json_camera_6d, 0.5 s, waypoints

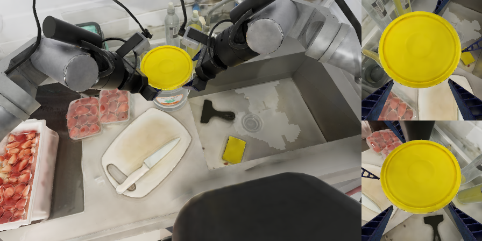R 27 -149 635, -61 12 78, 30 -88 37, 103. L -97 -123 623, 46 -10 88, 69 66 -28, 103. Camera 917, 0 -39 -92
{"right": {"position": [0.027, -0.149, 0.635], "rotation": [-0.735, -0.463, -0.496, 0.302, -0.878, 0.372], "gripper": 0.103}, "left": {"position": [-0.097, -0.123, 0.623], "rotation": [0.560, -0.741, -0.372, 0.691, 0.665, -0.284], "gripper": 0.103}}

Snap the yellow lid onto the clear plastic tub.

{"right": {"position": [0.023, -0.152, 0.633], "rotation": [-0.732, -0.461, -0.501, 0.293, -0.878, 0.379], "gripper": 0.103}, "left": {"position": [-0.089, -0.128, 0.623], "rotation": [0.560, -0.736, -0.381, 0.683, 0.670, -0.292], "gripper": 0.103}}
